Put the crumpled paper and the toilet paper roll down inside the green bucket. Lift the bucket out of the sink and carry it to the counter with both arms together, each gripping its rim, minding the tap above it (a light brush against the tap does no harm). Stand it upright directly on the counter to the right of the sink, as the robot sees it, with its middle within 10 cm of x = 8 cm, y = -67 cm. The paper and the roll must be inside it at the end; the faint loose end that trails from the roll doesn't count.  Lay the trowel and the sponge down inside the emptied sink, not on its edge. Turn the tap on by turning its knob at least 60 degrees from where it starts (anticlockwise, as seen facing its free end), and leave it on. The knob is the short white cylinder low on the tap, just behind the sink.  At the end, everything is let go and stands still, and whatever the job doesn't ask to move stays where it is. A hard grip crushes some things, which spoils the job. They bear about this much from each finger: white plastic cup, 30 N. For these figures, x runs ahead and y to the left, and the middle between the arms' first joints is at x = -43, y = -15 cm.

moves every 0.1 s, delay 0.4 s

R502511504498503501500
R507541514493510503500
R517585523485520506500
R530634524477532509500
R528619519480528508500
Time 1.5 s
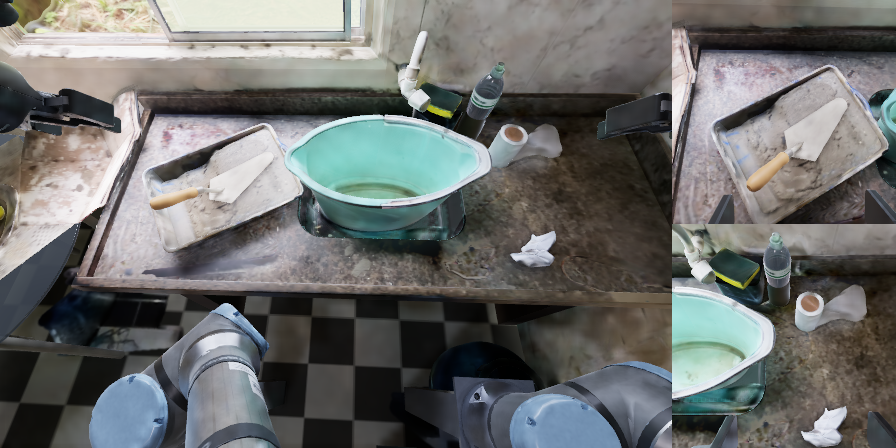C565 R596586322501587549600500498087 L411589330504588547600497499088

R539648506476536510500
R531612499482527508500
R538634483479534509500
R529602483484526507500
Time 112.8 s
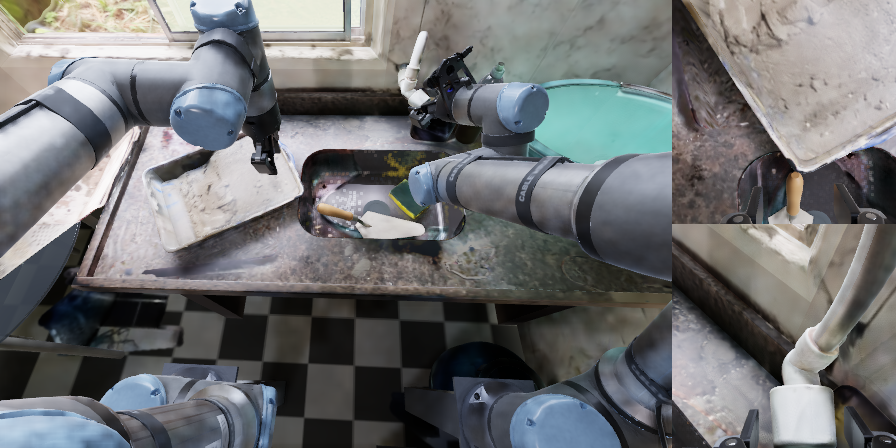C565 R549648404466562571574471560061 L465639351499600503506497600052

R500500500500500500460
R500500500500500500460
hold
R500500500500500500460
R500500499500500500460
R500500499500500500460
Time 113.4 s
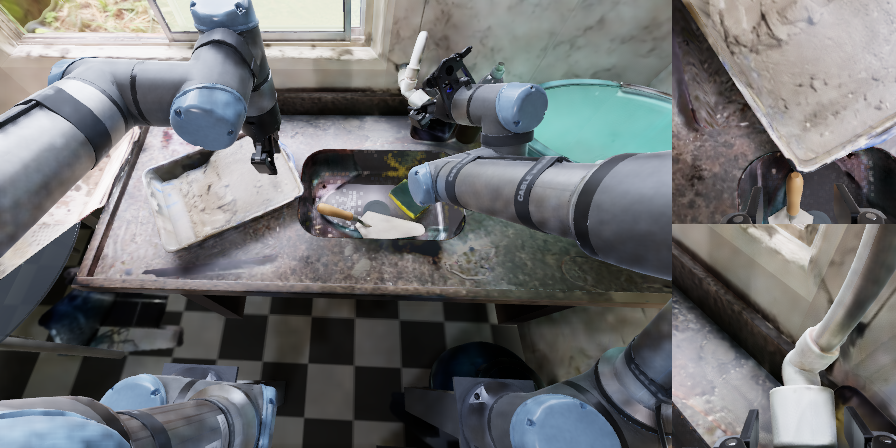C565 R549648404467562571574471560056 L465639351499600503506497600052

R500500499500500500460
hold
hold
hold
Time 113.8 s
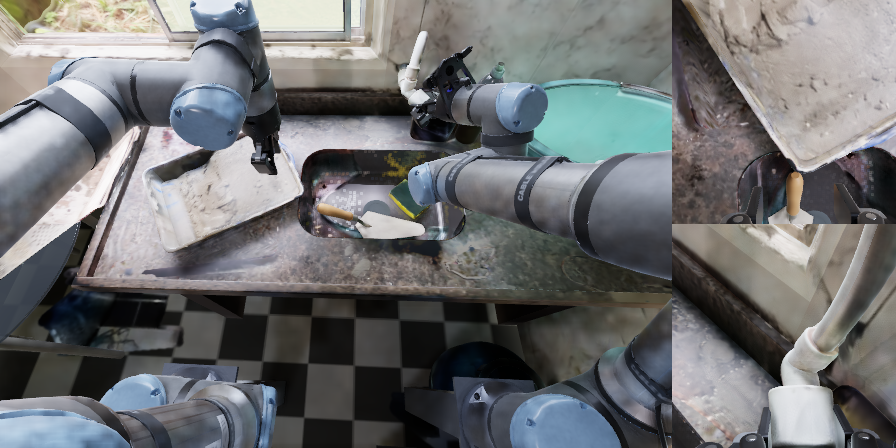C565 R549648405467562571574470560043 L465639351499600503506497600052

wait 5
R500500500504500494490
R500499500509500488490
R500499500514499482490
R500499500517499479490
R500499500519499477490
R500499500519499476490
R500499500519499475490
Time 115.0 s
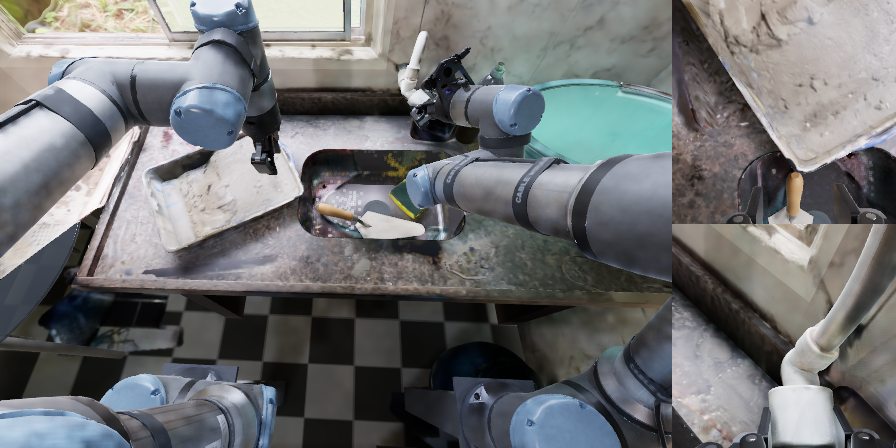C565 R549648405469561573573466559043 L465639351499600503506497600052

R500499500519499475490
R500499500520499475490
R500499499520500475490
R500499499520500475490
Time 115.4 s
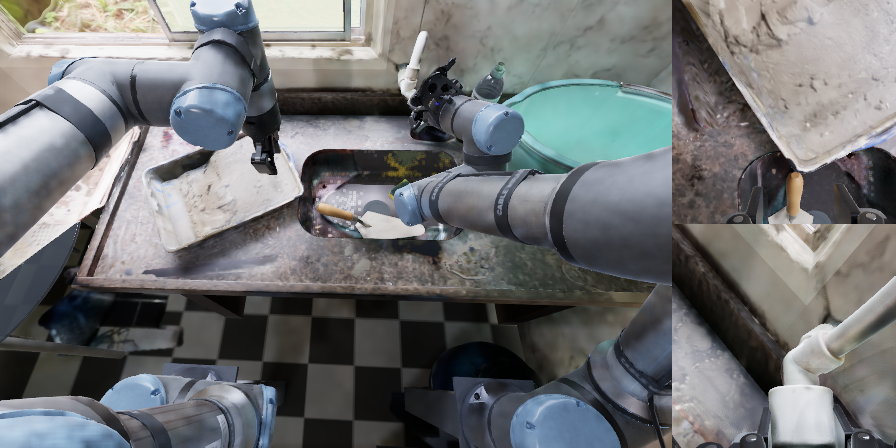C565 R549648405479554582564444553043 L465639351499600503506497600052

R499499499520500475490
R499499499520499475490
R499499499520499475490
R499499499520499475490
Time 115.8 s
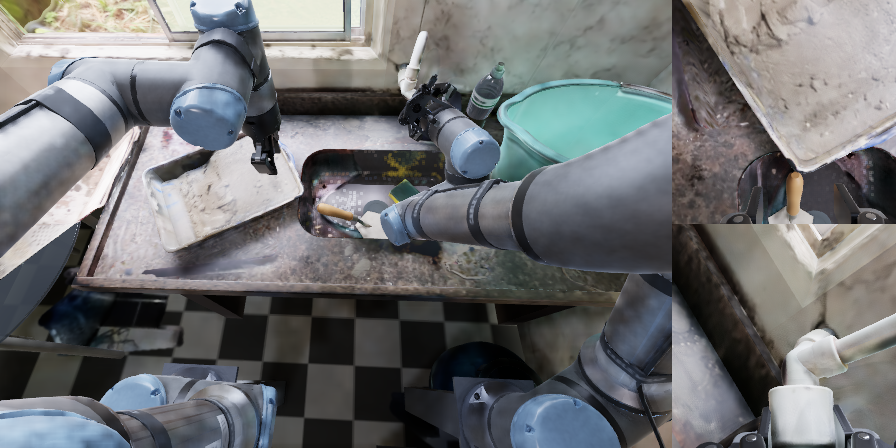C565 R549648405489543590550424542043 L465639351499600503506497600052

R499499499519499475490
R499499499519499475490
R499499499519499475490
R499499499515500481490
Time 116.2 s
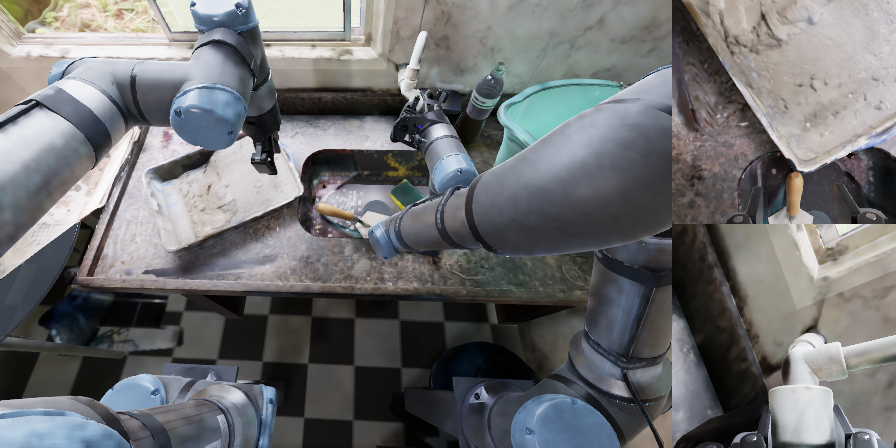C565 R549648405496528596532410528043 L465639351499600503506497600052

R499499499511500487490
R499500499506500493490
R499500499503500497490
R499500499502500499517
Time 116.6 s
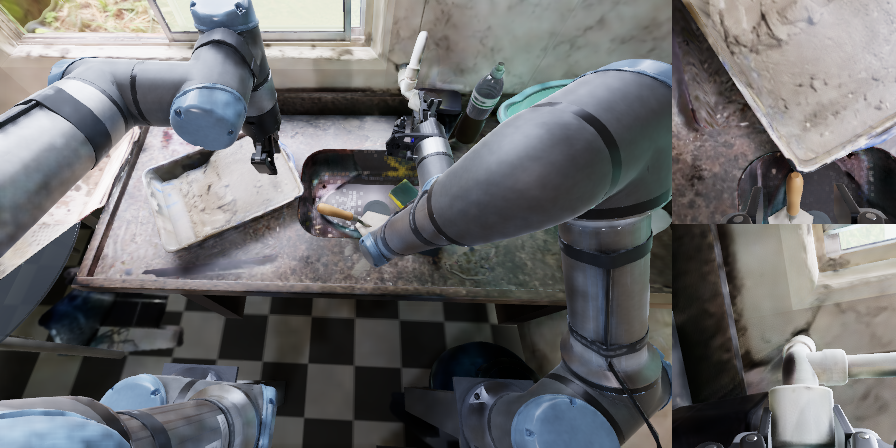C565 R549648405500513599513402513043 L465639351499600503506497600052

R499500499501500499517
R499500499500500500517
R499500499500500500517
R499500499500499500516
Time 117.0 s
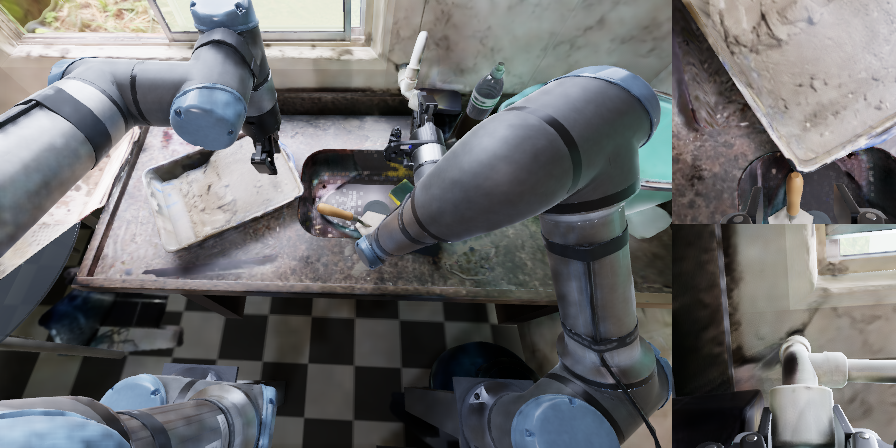C565 R549647405501506600505400506043 L465639351499600503506497600052

hold
hold
hold
hold
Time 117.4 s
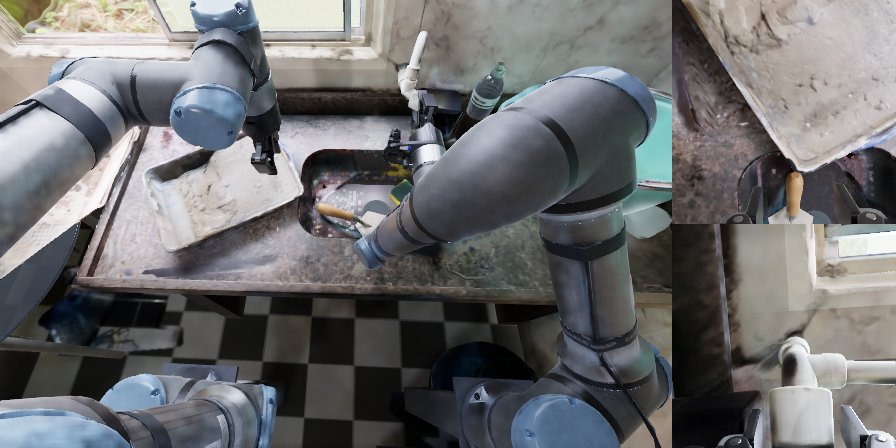C565 R549647404501506600504400506058 L465639351499600503506497600052

hold
hold
hold
hold
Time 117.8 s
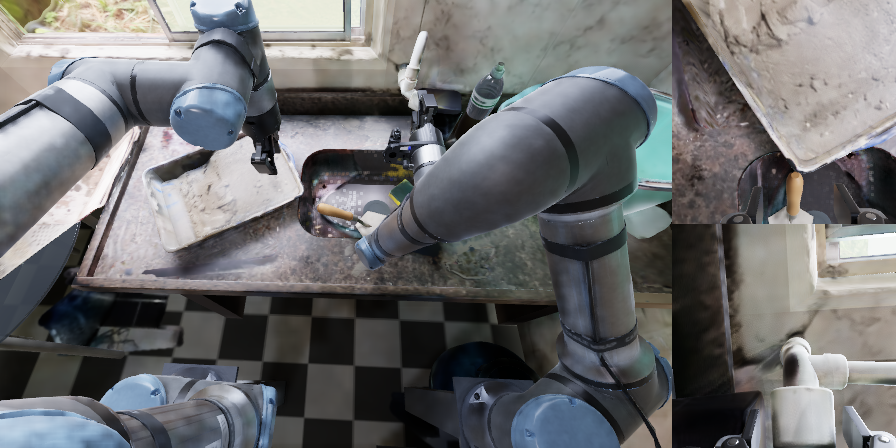C565 R549648404500506600504400506060 L465639351499600503506497600052

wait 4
R498498489
R497494463
R497490437
R499488431
R500490444
R501493463
R501496479
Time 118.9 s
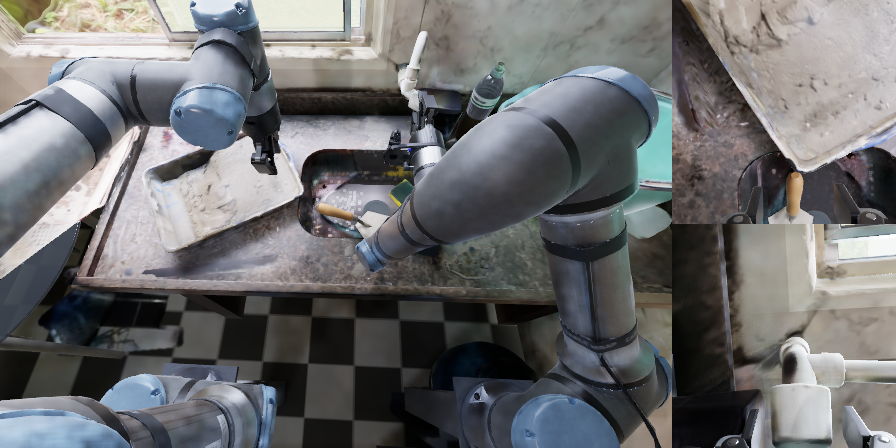C565 R549647401500506600504400506060 L465639351499600503506497600052

R501498490
R501499496
hold
R500501503
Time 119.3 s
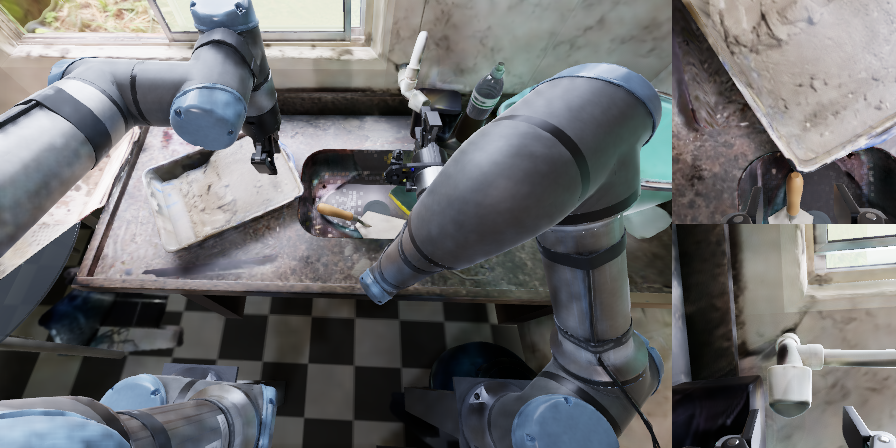C565 R549645388500506600504400506060 L465639351499600503506497600052

R500501504
R499501504
R499501504
R499502503
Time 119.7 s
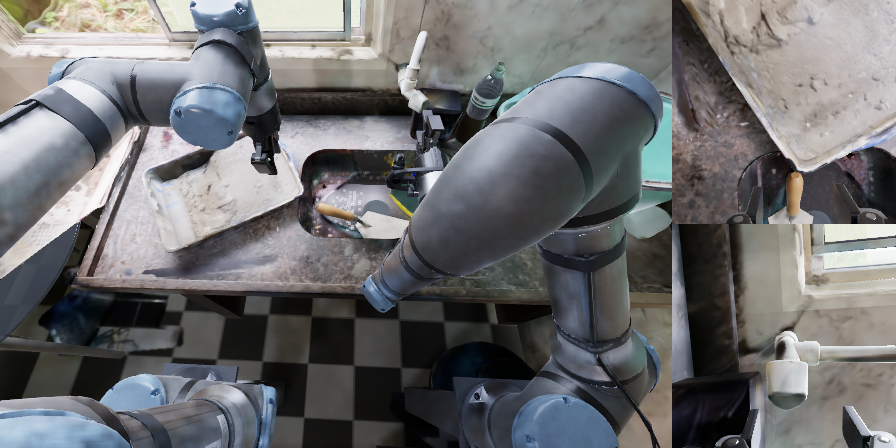C565 R549644385500506600504400506060 L465639351499600503506497600052

R500502501
hold
hold
hold
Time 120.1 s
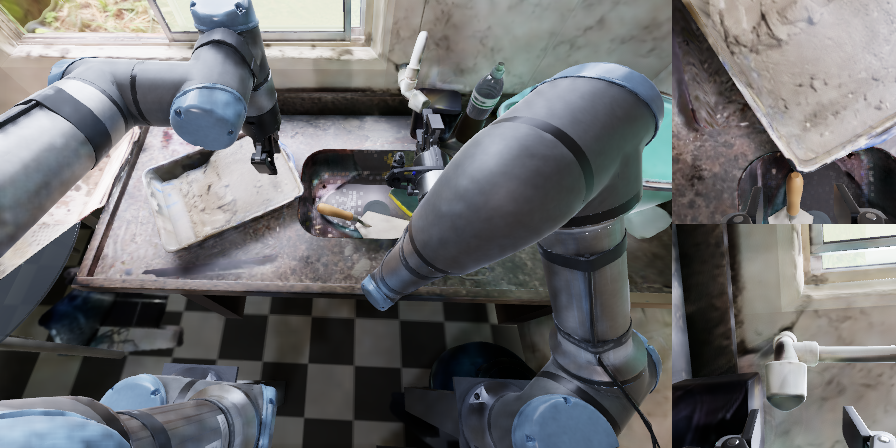C565 R549644386500506600504400506060 L465639351499600503506497600052

hold
hold
hold
hold
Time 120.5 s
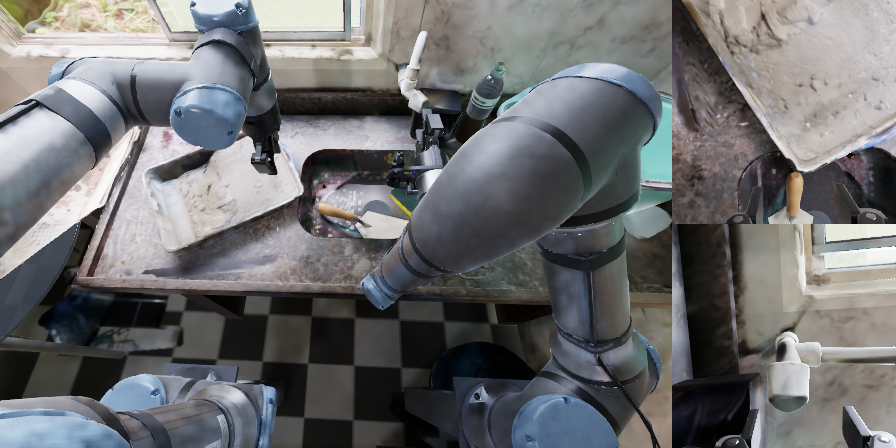C565 R549644386500506600504400506060 L465639351499600503506497600052

hold
hold
hold
hold
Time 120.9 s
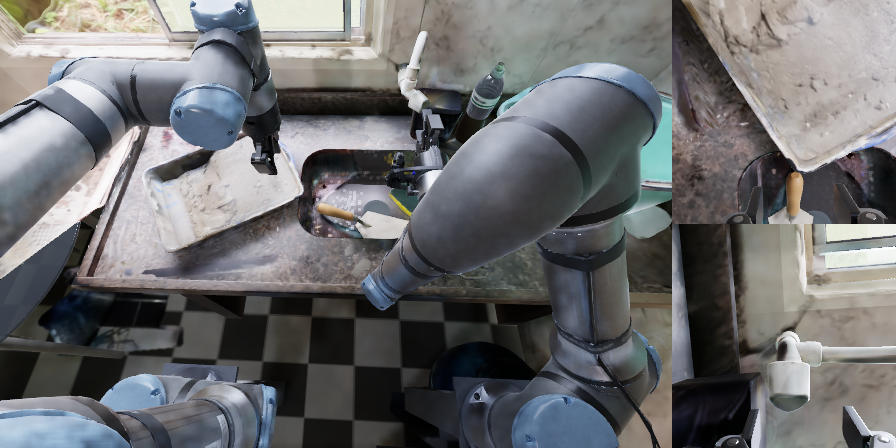C565 R549644386500506600504400506060 L465639351499600503506497600052

hold
hold
hold
hold
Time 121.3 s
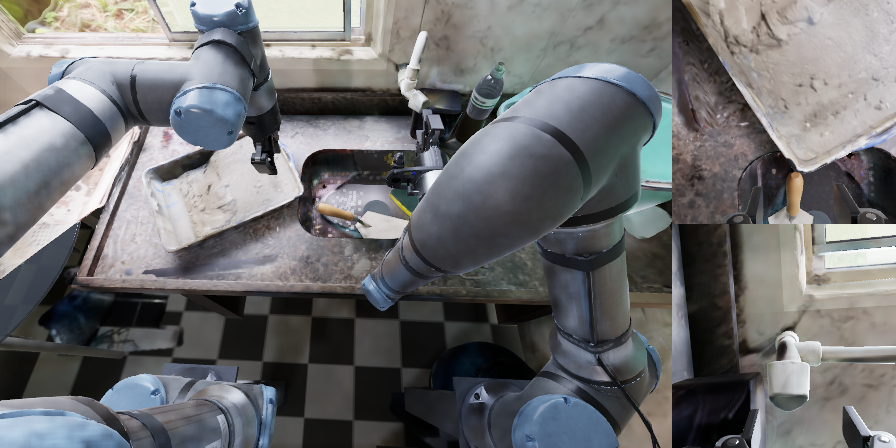C565 R549644386500506600504400506060 L465639351499600503506497600052

done
